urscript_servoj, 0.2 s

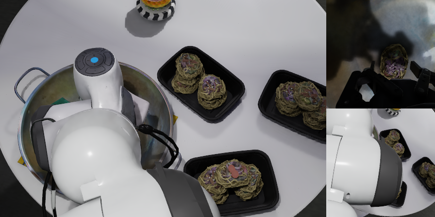R joints -6 42 -10 -105 12 146 75, 616 -173 18, 0 0 -100, 99 -13 0, 85. Camera 141 -13 1105, 40 -25 -88, -53 -85 0
servoj([-0.0969, 0.7373, -0.1771, -1.8306, 0.2031, 2.5479, 1.3151])
rq_move(9)

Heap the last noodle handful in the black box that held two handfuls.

servoj([-0.0970, 0.7391, -0.1772, -1.8274, 0.2031, 2.5477, 1.3152])
rq_move(129)
